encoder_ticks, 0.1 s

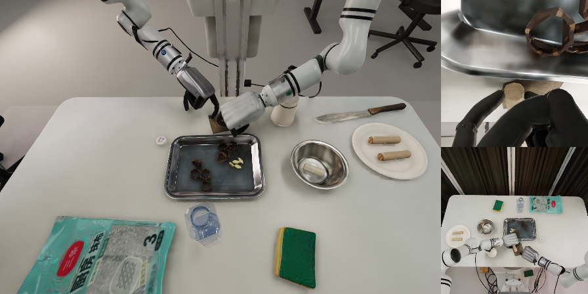R joints 56 -96 -19 -91 -69 58 -59, 295 -104 14, -12 -1 -99, 33 94 -4, 83, tips -42 75 135, -52 144 140, -39 71 78, -49 76 61, -64 78 50. L joints -65 -108 15 -43 106 54 -24, 351 4 16, -47 -28 -84, 36 -93 11, 21, tips 19 96 118, 42 116 141, 33 73 79, 47 77 69, 61 81 58. Camera 719 7 469, -53 -6 -84, -5 100 -4
2687,956,1836,1010,1264,2704,1375,83,-42,75,135,-52,144,140,-39,71,78,-49,76,61,-64,78,50,1305,816,2215,1557,3253,2658,1773,21,19,96,118,42,116,141,33,73,79,47,77,69,61,81,58

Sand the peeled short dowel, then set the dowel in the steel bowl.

2687,956,1836,1010,1264,2704,1375,90,-42,75,135,-52,144,140,-39,71,78,-49,76,61,-64,78,50,1306,815,2219,1572,3253,2657,1760,0,19,95,119,42,116,141,33,73,79,47,77,69,61,81,58
